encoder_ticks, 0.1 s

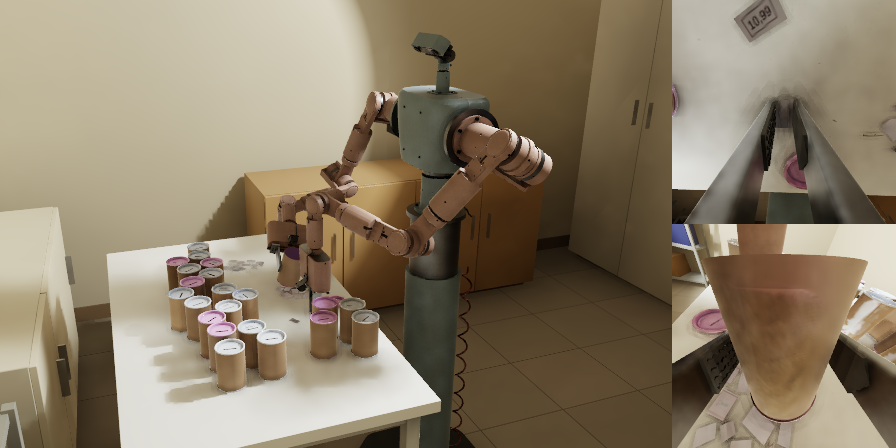R joints -78 66 69 -81 94 61 -97, 446 -97 87, 22 90 -37, 96 -15 23, 70. L joints -122 -110 151 -67 -19 99 -68, 420 61 16, 0 -1 -100, 7 -100 1, 15. Camera 935 1683 905, -32 -88 -34, -94 34 0
1161,2804,2838,1127,3116,2747,940,70,657,794,3765,1285,1831,3173,1276,15

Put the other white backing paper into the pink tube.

1159,2803,2839,1131,3117,2747,937,60,641,800,3768,1212,1819,3232,1284,8
